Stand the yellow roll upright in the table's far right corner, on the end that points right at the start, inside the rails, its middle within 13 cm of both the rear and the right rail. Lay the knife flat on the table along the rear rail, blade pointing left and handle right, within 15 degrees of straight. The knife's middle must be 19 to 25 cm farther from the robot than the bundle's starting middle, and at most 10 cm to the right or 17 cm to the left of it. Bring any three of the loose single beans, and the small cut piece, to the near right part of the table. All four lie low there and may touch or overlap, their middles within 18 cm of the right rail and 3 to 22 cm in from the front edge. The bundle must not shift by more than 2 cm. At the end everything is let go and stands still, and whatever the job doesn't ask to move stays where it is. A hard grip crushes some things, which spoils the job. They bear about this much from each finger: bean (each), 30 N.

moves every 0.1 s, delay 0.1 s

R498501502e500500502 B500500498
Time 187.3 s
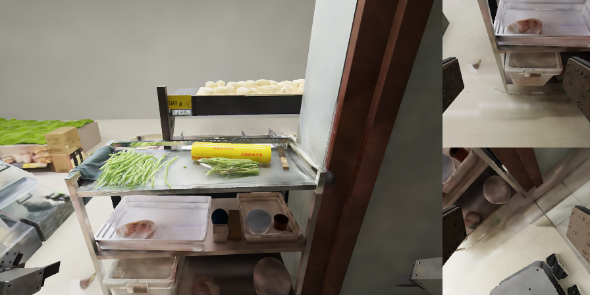C522 R609622326500582558577537448078e586627227 L385619344497561580600501502078e391618204 E500523

R495505507499498502500e501502508
R488510515498496505500e500505517
R479515523498494507500e498506524
R471518530497492508500e497506529
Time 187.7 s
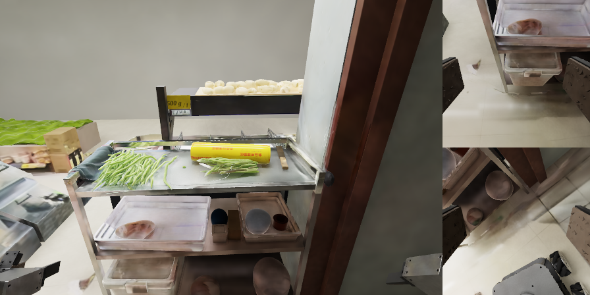C522 R604626331492583555577540451078e585629233 L385619344497561580600501502078e391618204 E500523

R462519535496490509500e496506538
R452518539495487508500e494505544
R442516540494484507500e492503549
R434513541493482506500e490499553
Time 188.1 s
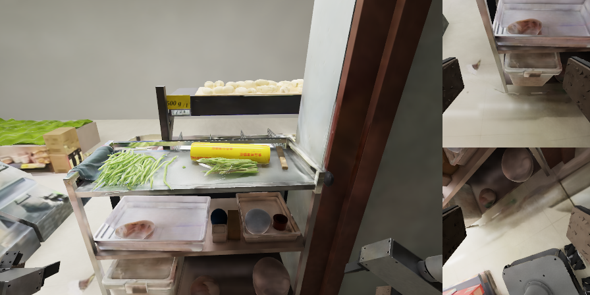C522 R580636349470585543581547464078e581630252 L385619344497561580600501502078e391618204 E500523

R428509539493481504500e487495555
R424504535493479502500e485491555
R423499530494478499500e483487556
R425495525494478495500e482482554
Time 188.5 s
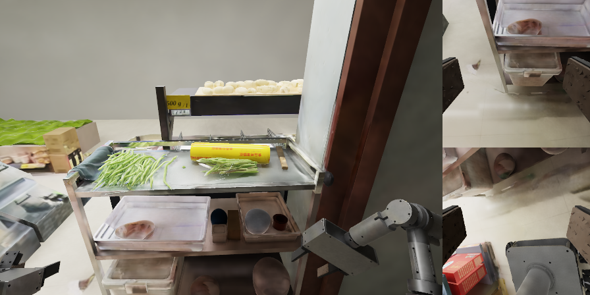C522 R548638362459589522589544486078e574625274 L385619344497561579600501502078e391618204 E500523

R428492520495478492500e480478553
R435488515496479490500e479474549
R443486511496481488500e479471545
R452485508498483487500e480470541
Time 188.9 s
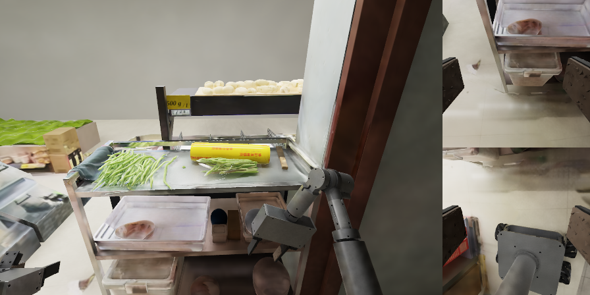C522 R524635367468594506595532508078e567617291 L385619344497561579600501502078e391618204 E500523

R460484506499485486500e481470535
R469484505500488486500e481469530
R477484505501490487500e483471525
R483485505501492488500e486474521
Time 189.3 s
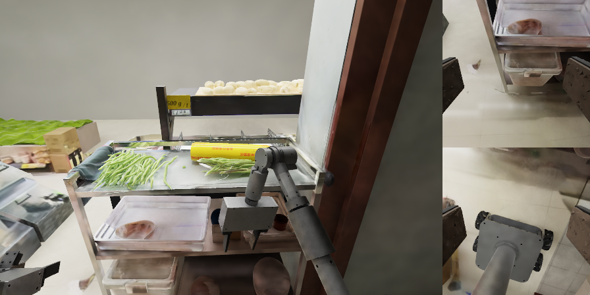C522 R510630368487599501596512527078e559606303 L385619344497561579600501502078e391618204 E500523

R489487505501494490500e489477517
R493490504501496493500e492483511
R497494502500498496500e495490507
R500497501e498495503
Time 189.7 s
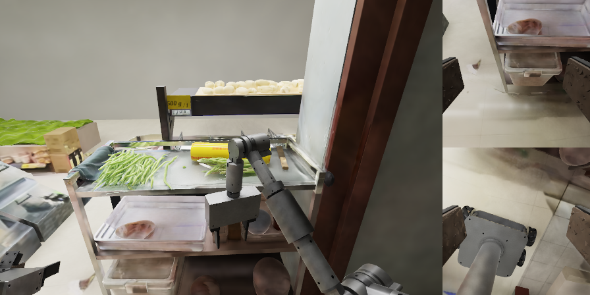C522 R506626370498600502594501534078e555599308 L385619344497561579600501502078e391618204 E500523

R501498501
hold
hold
hold
R501493500500501500464
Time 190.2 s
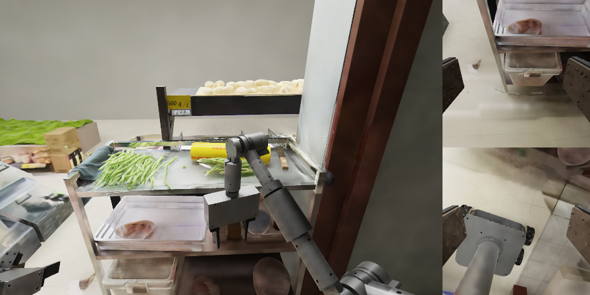C522 R506626370499600502594500534078e555598309 L385619344497561579600501502078e391618204 E500523

R500488500500501500464
R500485501500500500481
R500485501500500500495
R500485500
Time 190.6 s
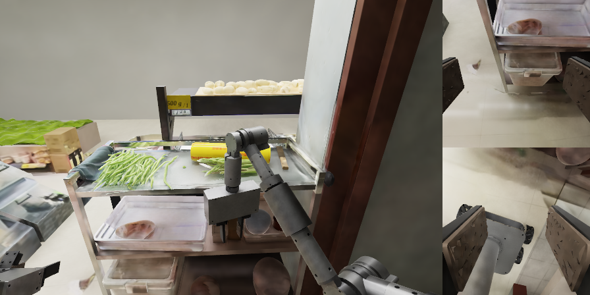C522 R506621370499600502594500534043e554595310 L384619344497561580600502502078e392617203 E500523

R500485500
R500485500
R500485500
R501485501e505485504 L500502500
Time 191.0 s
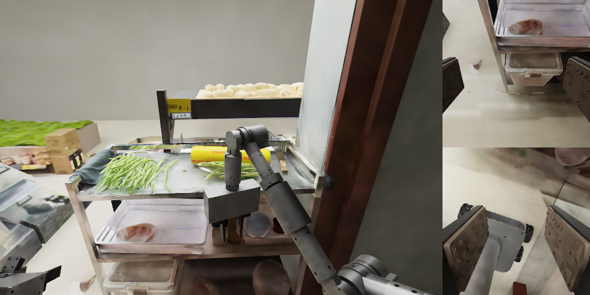C523 R507622369499600502594500534042e556596310 L385625343496561579600502503078e395616200 E500523

R501485501e505485504 L500504500
R501484501 L500504500
R500484500 L500505499
R500484500 L500505499
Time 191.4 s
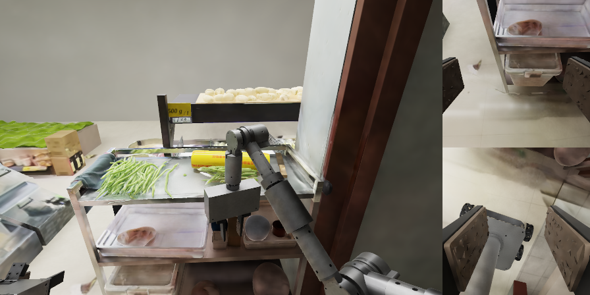C522 R506619370499600502594500534042e556594311 L385628343496561579600502503078e396613197 E500523

R500486500 L500505500
R500486500 L499505500
R500485500 L500506500
R500484500 L500506499
